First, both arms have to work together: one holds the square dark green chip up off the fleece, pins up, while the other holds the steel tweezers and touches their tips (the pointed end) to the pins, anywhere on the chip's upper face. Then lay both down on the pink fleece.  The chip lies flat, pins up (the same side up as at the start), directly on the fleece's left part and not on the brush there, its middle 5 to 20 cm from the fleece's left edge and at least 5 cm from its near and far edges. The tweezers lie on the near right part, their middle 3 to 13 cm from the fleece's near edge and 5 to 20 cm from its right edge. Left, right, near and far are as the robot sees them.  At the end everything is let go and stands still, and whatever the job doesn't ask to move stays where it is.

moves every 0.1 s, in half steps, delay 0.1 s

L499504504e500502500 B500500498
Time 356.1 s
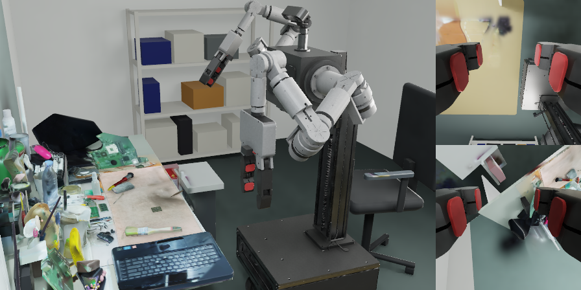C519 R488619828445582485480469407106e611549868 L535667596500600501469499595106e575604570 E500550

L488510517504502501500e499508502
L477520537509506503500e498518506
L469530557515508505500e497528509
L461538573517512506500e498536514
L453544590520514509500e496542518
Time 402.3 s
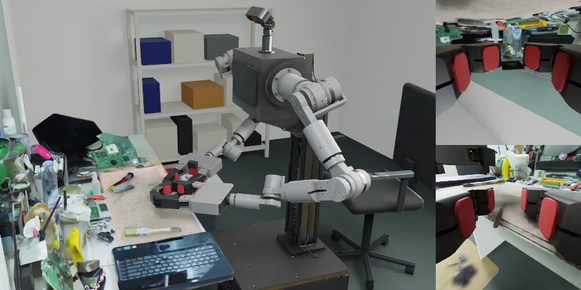C519 R456700678452512413412502548056e558656811 L444683637405505531468494405010e597645565 E500550

R500500500500500500515
hold
R500500500500500500518
hold
R500500500500500500506
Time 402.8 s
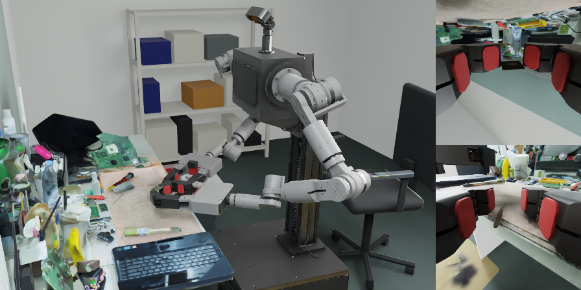C519 R456700678452512413412502548057e558656811 L444683637405505531468494405010e597645565 E500550

R499500502500500500513
hold
R500500500500500500518
hold
R500500500500500500506
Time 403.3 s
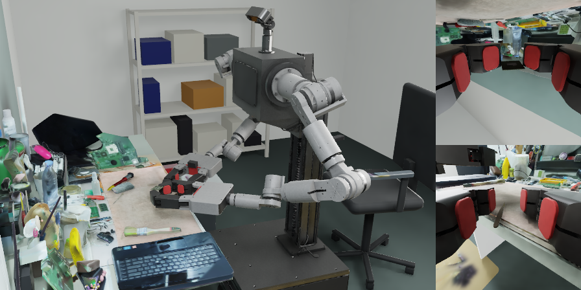C519 R456700678452512413412502548055e558656811 L444683637405505531468494405010e597645565 E500550

R500500500500500500514
hold
R500500500500500500518
hold
R500500500500500500505
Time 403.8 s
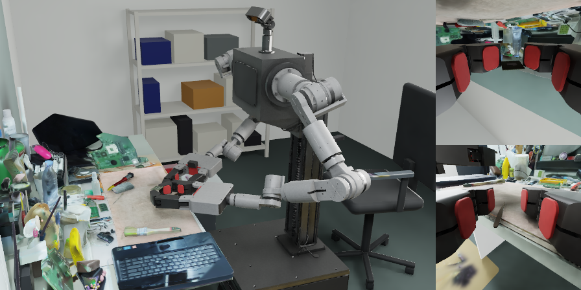C519 R456700678452512413412502548055e558656811 L444683637405505531468494405010e597645565 E500550

R500500500500500500515
hold
R500500500500500500519
hold
R500502500500500500505
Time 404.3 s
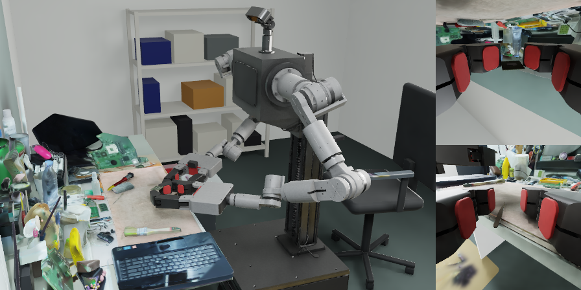C519 R456700678452512413412502548055e558656811 L444683637405505531468494405010e597645565 E500550

R500502500500500500515
hold
R500500500500500500518
hold
R500500500500500500506
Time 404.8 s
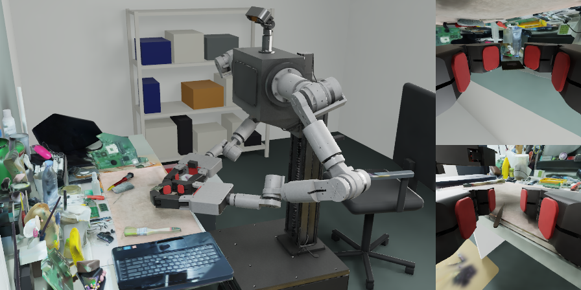C519 R456700678452512413412502548056e558656811 L444683637405505531468494405010e597645565 E500550

R500500500500500500514
hold
R500500500500500500513
hold
R500500500500500500510
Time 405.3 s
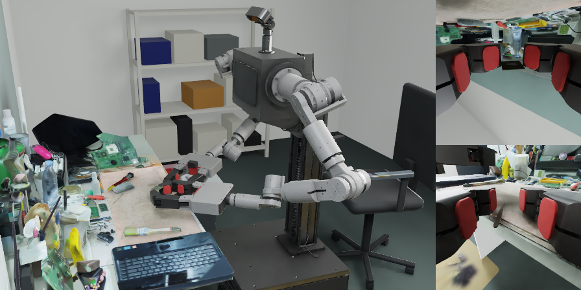C519 R456700678452512413413502548057e558656811 L444683637405505531468494405010e597645565 E500550

R500500500500500500508
hold
R500500500500500500525
R500502500
R497502501502500501513
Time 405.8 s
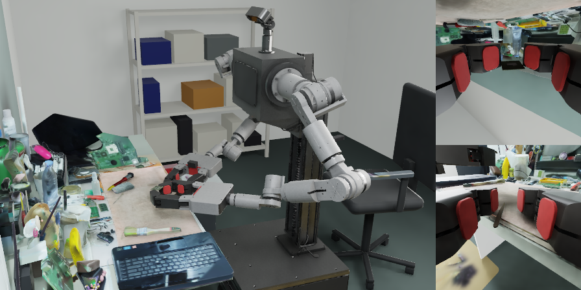C519 R455700678452512413413502548056e558656811 L444683637405505531468494405010e597645565 E500550

R497504503
R499506502
R499504502500500500520
R499504504
R499504502500500500515
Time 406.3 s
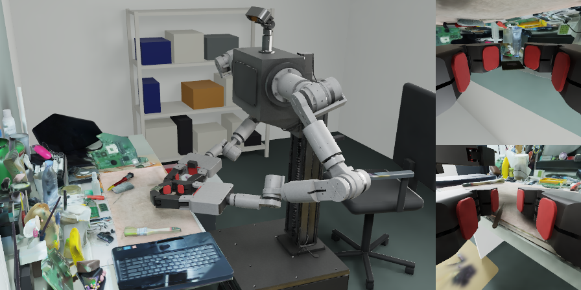C519 R455700678452512413413502548055e558656811 L444683637405505531468494405010e597645565 E500550

R500506500
R498506499
R497504501500500500519
R499504502
R500506500500500500516
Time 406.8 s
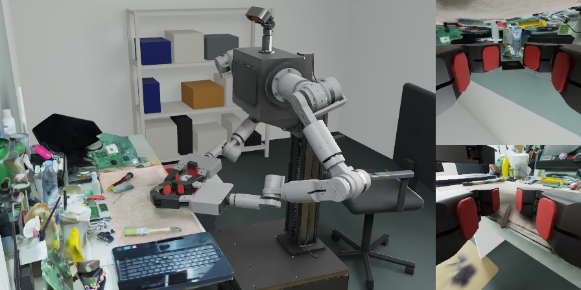C519 R455701678452512413412501548054e557657811 L444683637405505531468494405009e597645565 E500550

R500506500
R500504500500500500506
R500504500
R500506500
R499506502
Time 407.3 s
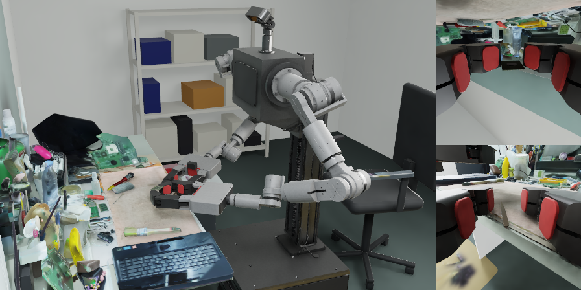C519 R455702678452512413412501548058e557657811 L444683637405505531468494405009e597645565 E500550

R500506500500500500505
R500508500
R500506500501500498506
R500506500
R499508502500500500506
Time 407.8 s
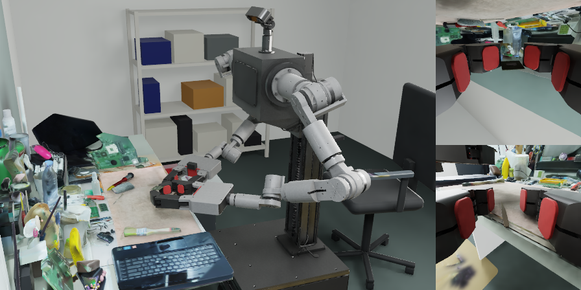C519 R455702678452511413412501548060e557657810 L444683637405505531468494405009e597645565 E500550

R499508502
R500508500501500498508
R500508500
R499508502
R500500500
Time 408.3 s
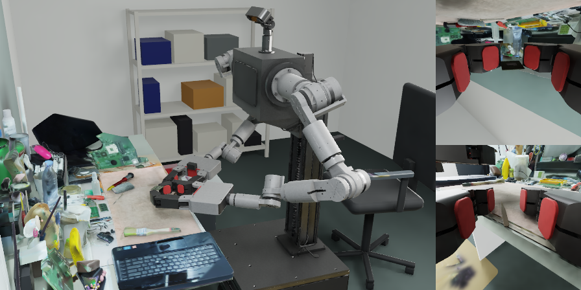C519 R455702677452511413412501548058e557657810 L444683637405505532468494405009e597645565 E500550

hold
R501502503
hold
hold
R499502502500500500508
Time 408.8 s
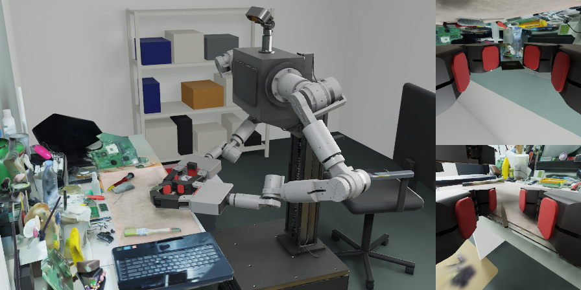C519 R455702678452511413412501548057e557657810 L444683637405505532468494405009e597645565 E500550

hold
R499504502500500500487
R500504500500500500479
R500500500500500500509
R500500500500500500510
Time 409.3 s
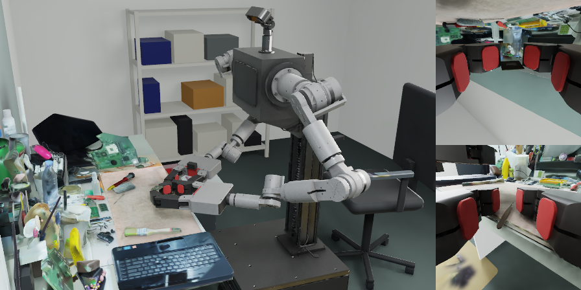C519 R455702678452511413412501548043e557657810 L444683637405505532468494405009e597645565 E500550

R502506501
R499504502500500500525
hold
R500500500500500500510
hold
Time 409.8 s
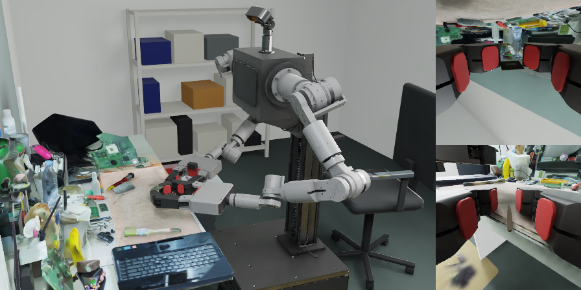C519 R455702678453511413412501548044e557657810 L444683637405505532468494405009e597645565 E500550

hold
R500502500500500500516
hold
R500500500500500500519
hold
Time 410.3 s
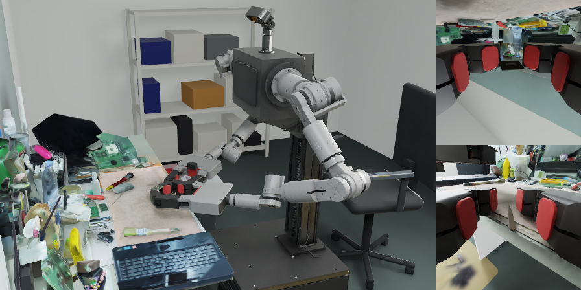C519 R455702678453511413412501548037e557657810 L444683637405505532468494405009e597645565 E500550

R500502500500500500511
hold
hold
R500500500501500498507
hold
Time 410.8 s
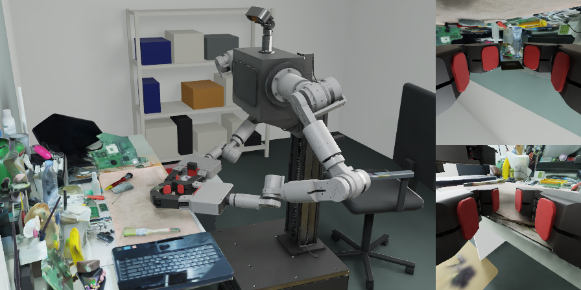C519 R455702678452511413412501548037e557657810 L444683637405505532468494405009e597645565 E500550

R500500500500500500514
R499508502
R498502499500500500516
hold
R500500500500500500518
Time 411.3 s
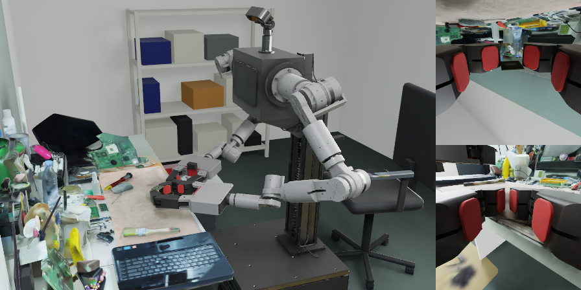C519 R455702678453511413412501548032e557657810 L444683637405505532468494405008e597645565 E500550

hold
R500500500500500500513
hold
R500500500500500500508
R500500500500500500505
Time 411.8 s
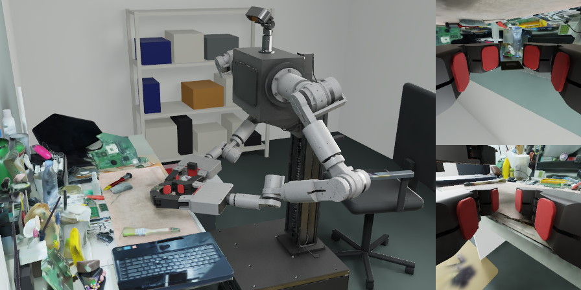C519 R455702678453511413412501548044e557657810 L444683637405505532468494405008e597645565 E500550

hold
R500500500500500500515
hold
R501500498500500500515
hold
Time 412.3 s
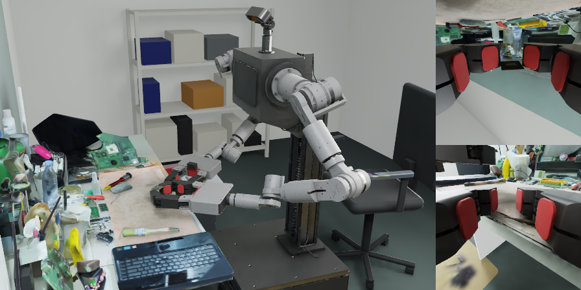C519 R455702678453511413412501548041e557657810 L444683637405505532468494405008e597645565 E500550

R500498500500500500507
hold
hold
R500502500500500500526
hold
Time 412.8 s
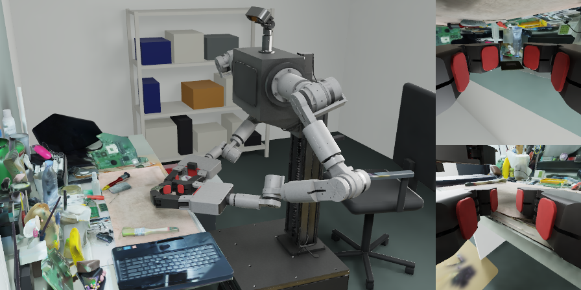C519 R455702678452511413412501548032e557657810 L444683637405505532468494405008e597645565 E500550

R500500500500500500518
hold
R500500500500500500513
hold
hold
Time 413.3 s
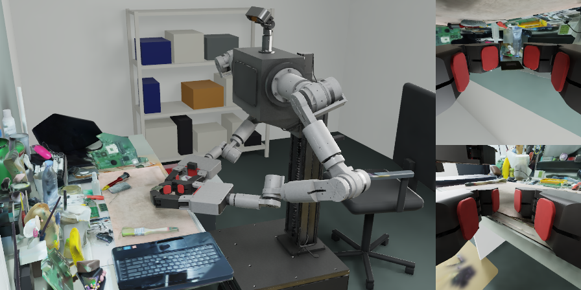C519 R455702678453511413412501548037e557657810 L444683637405505532468494405008e597645565 E500550

R500502500500500500512
hold
R500500500500500500521
hold
R500500500500500500517
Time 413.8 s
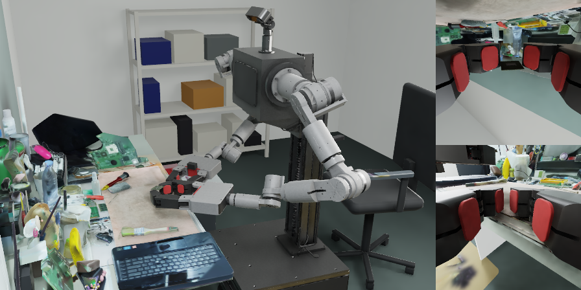C519 R455702677453511413412502548034e557657810 L444683637405505532468494405008e597645565 E500550

hold
R500500500500500500506
hold
hold
R500500500500500500520
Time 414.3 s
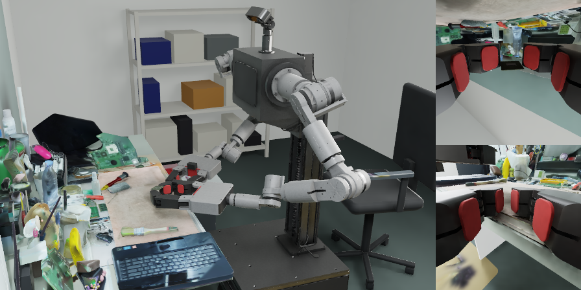C519 R455702678453511413412501548036e557657810 L444683637405505532468494405008e597645565 E500550

hold
R500500500500500500519
hold
R500500500500500500516
hold
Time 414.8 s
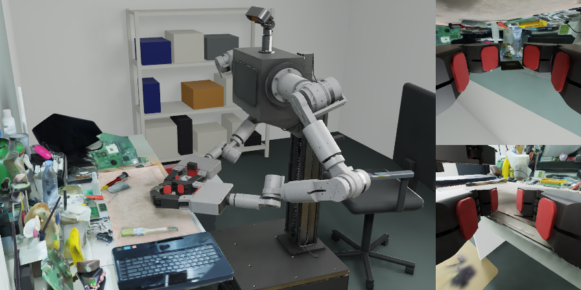C519 R455702678453511413412501548042e557657810 L444683637405505532468494405008e597645565 E500550

R500500500500500500507
R500500500500500500505
hold
R500502500500500500517
hold
